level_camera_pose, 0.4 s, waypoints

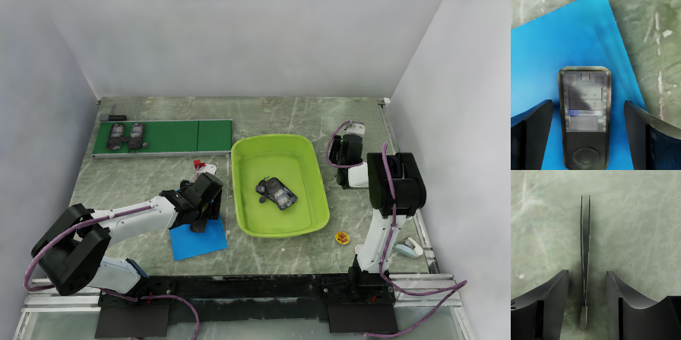R 325 923 658, 16 46 87, 98 0 -18, 34. L -141 901 428, 3 78 63, 99 5 -11, 67. Camera 942, 2 85 53, 100 -2 0
R581731414516546587598500482034 L465725357503578563599505489067

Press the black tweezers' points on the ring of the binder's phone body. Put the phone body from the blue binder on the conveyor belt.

R581731414515547587598500483000 L465725357503578563599505489031
